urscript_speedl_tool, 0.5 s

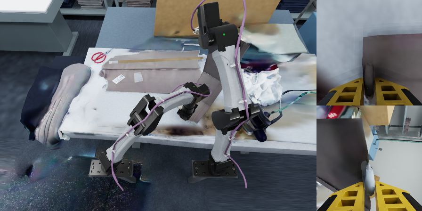R 268 465 554, 64 43 63, 29 -90 32, 8. L 136 861 388, -1 100 -1, 61 2 79, 8. Camera 880, -1 88 47, 100 2 0

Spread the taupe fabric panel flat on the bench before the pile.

speedl(in_tool([0.000, 0.000, 0.000, 0.00, 0.00, 0.00]), a=5) # right
rq_move(255) # right
speedl(in_tool([0.002, -0.002, 0.003, 0.00, 0.00, 0.01]), a=5) # left
rq_move(255) # left
